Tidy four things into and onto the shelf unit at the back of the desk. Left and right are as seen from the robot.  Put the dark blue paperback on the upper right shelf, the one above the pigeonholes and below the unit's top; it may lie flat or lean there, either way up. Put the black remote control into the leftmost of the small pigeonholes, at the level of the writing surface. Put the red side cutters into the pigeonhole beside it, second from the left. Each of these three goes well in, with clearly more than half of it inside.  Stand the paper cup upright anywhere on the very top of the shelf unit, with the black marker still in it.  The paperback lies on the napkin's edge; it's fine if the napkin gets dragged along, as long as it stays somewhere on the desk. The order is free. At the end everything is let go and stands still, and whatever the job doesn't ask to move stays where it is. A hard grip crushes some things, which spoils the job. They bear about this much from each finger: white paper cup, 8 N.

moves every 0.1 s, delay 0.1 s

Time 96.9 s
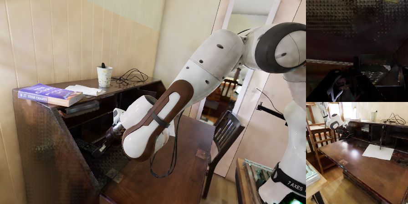C520 R456616380445582515473500404052e569491352

R452525528
R451526530
R450525530
R454523527
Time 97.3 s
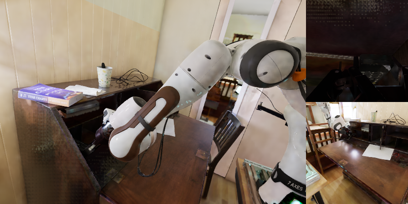C520 R445618384443581515474500404052e565500353

R459522523500503500490
R464522519500503500490
R469521517500503500490
R473520517500503500490
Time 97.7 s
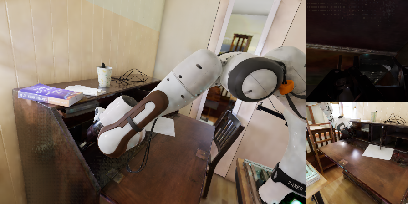C520 R436620388443580515474499403052e562508353

R477519516500503500490
R482518516500503499490
R485519515500504499490
R486519515501504499490
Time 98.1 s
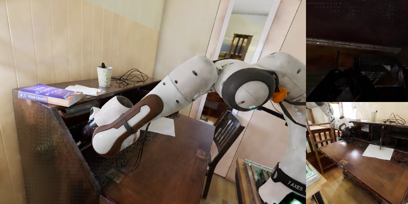C520 R430621389442580515474499403052e560514353

R487519515501503499490
R487520514501503499490
R490519513500503499490
R492517513500503499490
